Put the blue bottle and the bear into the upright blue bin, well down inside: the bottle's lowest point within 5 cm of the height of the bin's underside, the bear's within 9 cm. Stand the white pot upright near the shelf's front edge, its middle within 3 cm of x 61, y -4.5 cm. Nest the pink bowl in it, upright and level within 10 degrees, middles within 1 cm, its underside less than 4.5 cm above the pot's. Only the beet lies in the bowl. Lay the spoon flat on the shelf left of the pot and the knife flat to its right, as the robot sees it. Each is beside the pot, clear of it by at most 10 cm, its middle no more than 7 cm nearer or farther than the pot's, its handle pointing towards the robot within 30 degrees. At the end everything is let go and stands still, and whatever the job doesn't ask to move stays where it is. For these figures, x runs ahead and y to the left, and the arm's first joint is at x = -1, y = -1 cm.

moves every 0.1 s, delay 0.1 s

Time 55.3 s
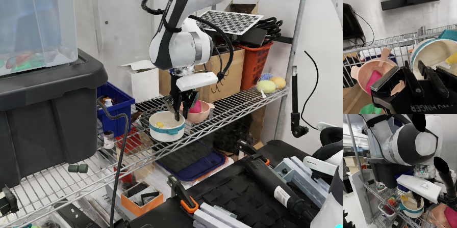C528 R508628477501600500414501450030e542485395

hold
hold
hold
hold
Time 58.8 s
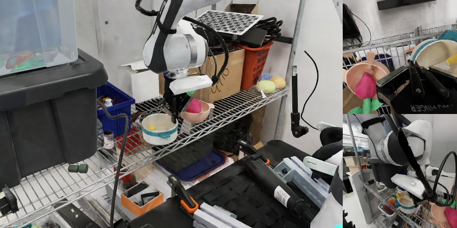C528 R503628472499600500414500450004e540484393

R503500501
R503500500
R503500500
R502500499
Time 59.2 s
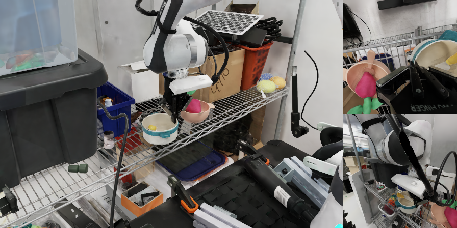C528 R503628472500600501414500449004e540484393

hold
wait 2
R501500499499500500526
R501500499499500500526
R501500499499500500524
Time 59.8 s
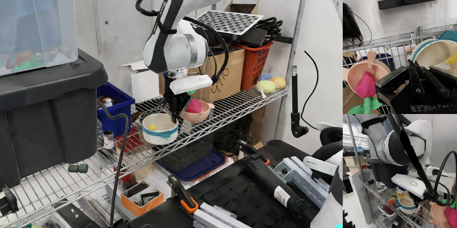C528 R503628473500600501414500449011e540484393

R500500498499500500515
R499488498499500500506
R498477499
R503463503499503500500
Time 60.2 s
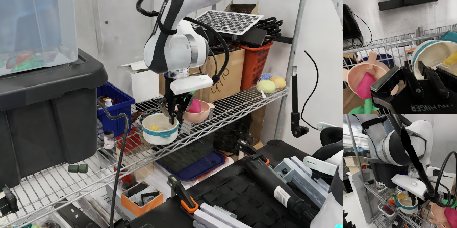C528 R504628472500600500414500449030e540484393

R507452505499506500500
R522448515497516500500
R534450523495525499500
R545454531494532499500
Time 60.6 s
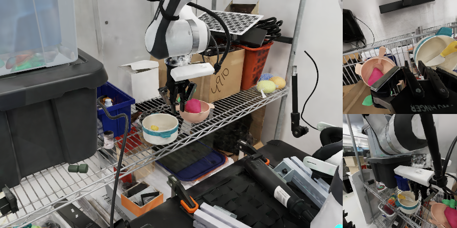C528 R507617476502600499410501457030e543480391

R548458537493536500500
R538467531493532501500
R526475524494526503500
R508486513496516504500
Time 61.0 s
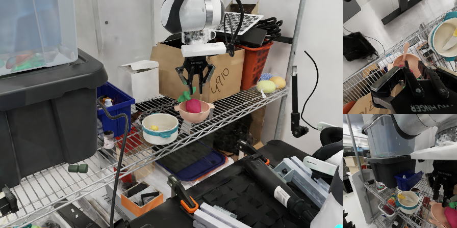C528 R522606485505600493401504485030e547478392

R496495506498509504500
R491501501498505504500
R490503499498503504500
R490503499498502504500
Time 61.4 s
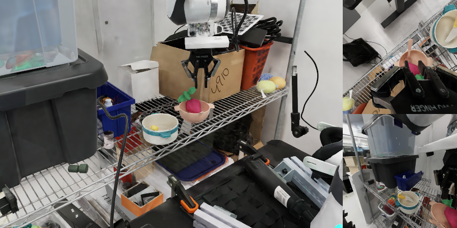C528 R526602489504599491400504497030e549478393

R490502500499502504500
R492501500499501503500
R494500500
R496500500
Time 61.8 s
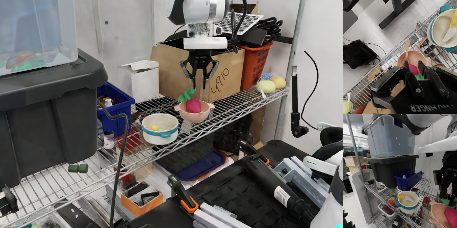C528 R525603489502599490400502499030e549479394

hold
hold
hold
hold
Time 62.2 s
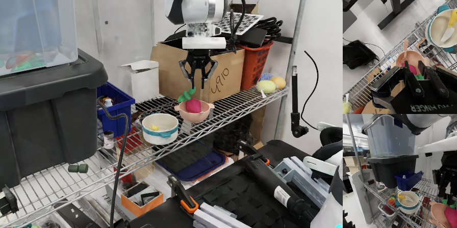C528 R523603489501599489400501499030e549479394

hold
hold
hold
hold
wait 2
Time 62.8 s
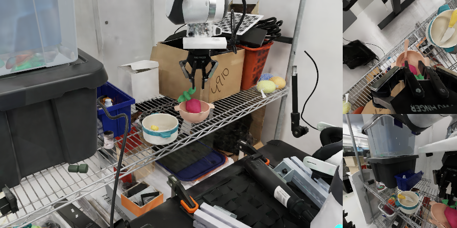C528 R524603489501599489400500499030e549479394

hold
R502507494495500500500
R504515489490501500500
R506529482481502500500
R508542478474502500500
R507547480475502500500
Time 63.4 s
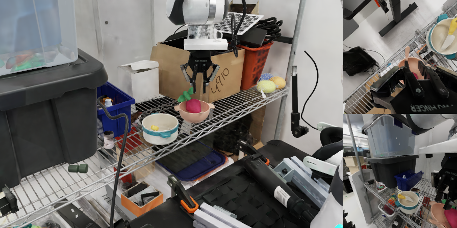C528 R525606483500597477400500500030e550482397

R505549485480502500500
R501542491488501500500
R498533493494500499500
R496518497
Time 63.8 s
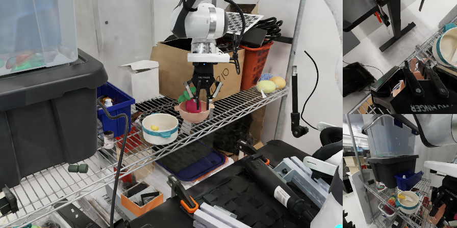C528 R527620477499590457400500501030e551494405

R496507500
R497500502
R499498502
R500498502
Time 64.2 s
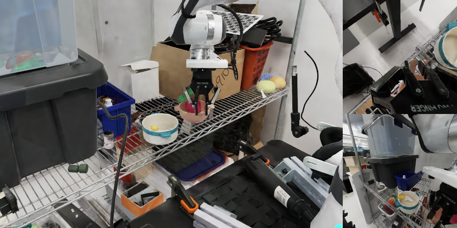C528 R526623476499590456400500500030e550498406

hold
hold
hold
hold
R501501500500501499470
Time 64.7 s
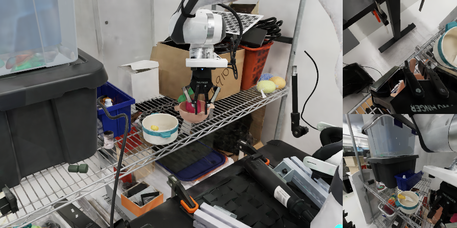C528 R526623476499590456400499500030e550498406

R501500500500501499470
R501500500500501499473
R501501500500501499483
R501501500500500499486
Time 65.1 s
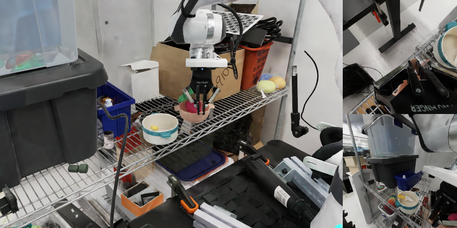C528 R526623476499590456400500501014e550498406

R501501500500500499486
R500493495500500500486
R500486490
R500473480
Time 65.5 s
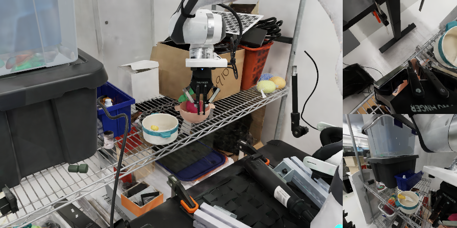C528 R526623476500590456400501501014e550497406

R500460470
R501446469
R502437471
R504441476
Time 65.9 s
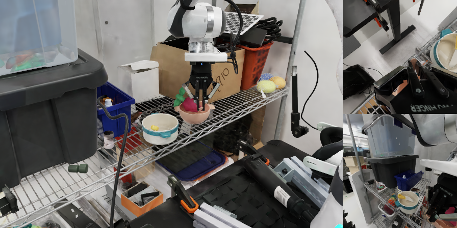C528 R525615473500590456400500502014e550491403

R506451480
R507470484
R508485486
R508495487
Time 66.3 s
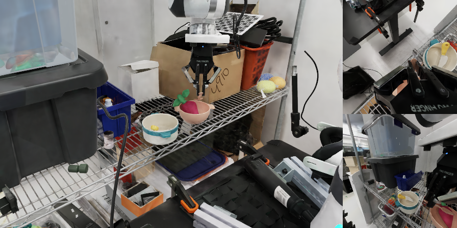C528 R524601470497590456400498503014e552482398

R508499489501498498490
R507498490501498498490
R507497492501498498490
R505496494
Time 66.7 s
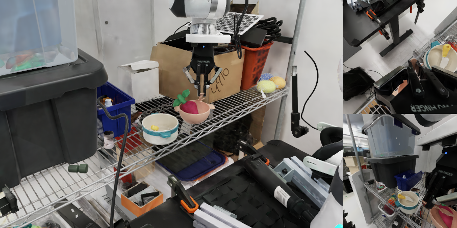C528 R525601468498589455400499502014e552481397

R503496497
R501498499
hold
R499502501
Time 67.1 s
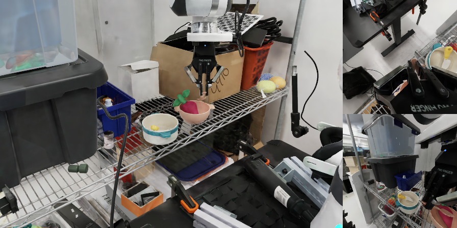C528 R527600467500590456400500501014e553479396

R498503501
R498503501
R498502502
R499501502
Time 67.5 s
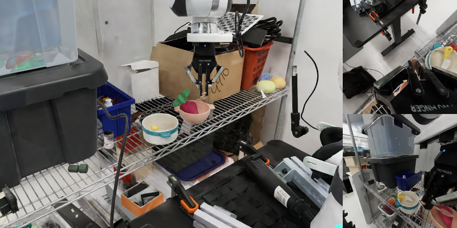C528 R526600467500590456400500501014e553479395

R500501502
R500501502
R500501502
R500501502
R500501502
R500501502
R500501502
R500501502
R500501502
R499501502
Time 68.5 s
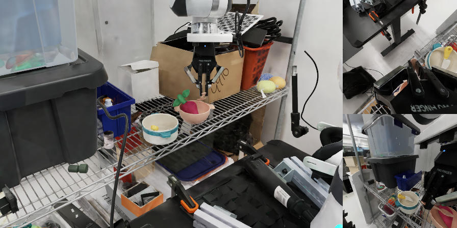C528 R526600467500590456400500501014e553479395

hold
hold
hold
hold
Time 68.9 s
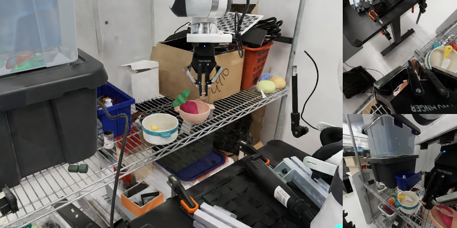C528 R526601467500590456400500501014e553479396

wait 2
R493501493503497501490
R484504486505494501490
R467510473511489503490
R453513458516483504490
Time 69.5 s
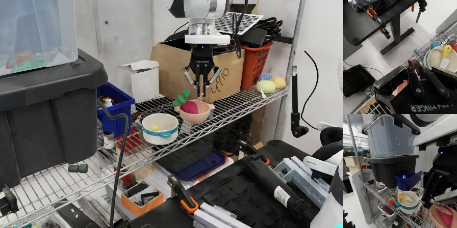C528 R523602467500591458400500499014e552479395

R441514444520478505490
R436513433523475506490
R436512429524473506490
R440512428524473507490
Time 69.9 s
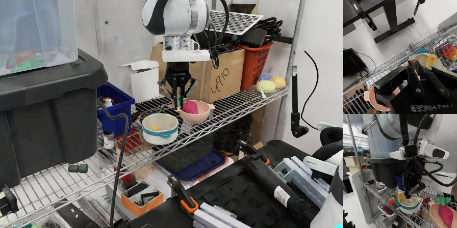C528 R502609457502597477402497479014e546474387

R450511435522476506490
R458510443520480506490
R473515461515486504490
R484521476511490503490
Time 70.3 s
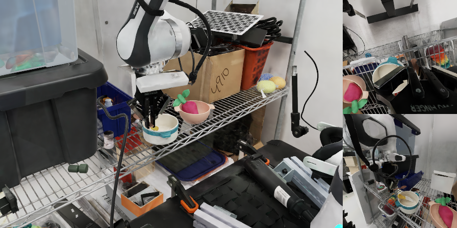C528 R482615439499600499411499455014e540470377

R495530493507495501490
R500540505504497501490
R503546511
R501547513
